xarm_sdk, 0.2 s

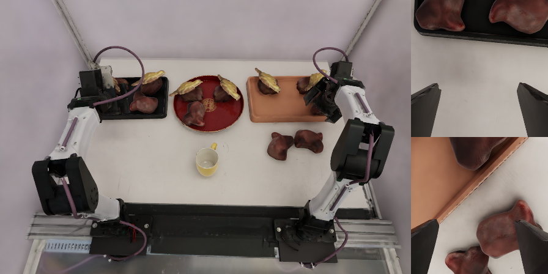R 420 -393 115, 44 -23 -87, -67 -72 -15, 86. L 376 361 168, 68 11 -73, 15 -99 0, 85. Camera -179 12 939, 50 2 -87, 3 -100 -1
right.set_servo_cartesian([419.8, -393.1, 114.7, -170.0, -28.1, -47.7])
right.set_gripper_position(848)
left.set_servo_cartesian([376.5, 360.5, 168.3, -179.8, -43.5, 8.5])
left.set_gripper_position(839)

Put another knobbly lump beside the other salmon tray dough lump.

right.set_servo_cartesian([388.6, -387.0, 128.3, -166.4, -28.3, -65.0])
right.set_gripper_position(850)
left.set_servo_cartesian([376.5, 360.5, 168.2, -179.8, -43.5, 8.5])
left.set_gripper_position(850)
